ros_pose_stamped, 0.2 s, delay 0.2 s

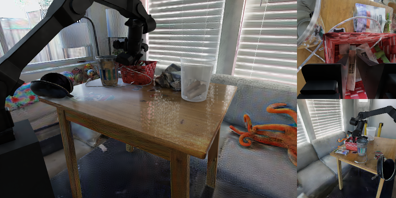R 499 162 66, 10 34 -93, 89 38 23, 12. Camera 39 -481 229, 61 70 -37, 75 -66 -1
pose: {position: {x: 0.4990, y: 0.1618, z: 0.0664}, orientation: {x: -0.527, y: -0.830, z: -0.174, w: 0.053}}
gripper: {position: 0.0122}

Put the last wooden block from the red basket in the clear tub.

pose: {position: {x: 0.4942, y: 0.1425, z: 0.1364}, orientation: {x: -0.533, y: -0.818, z: -0.215, w: 0.020}}
gripper: {position: 0.0000}
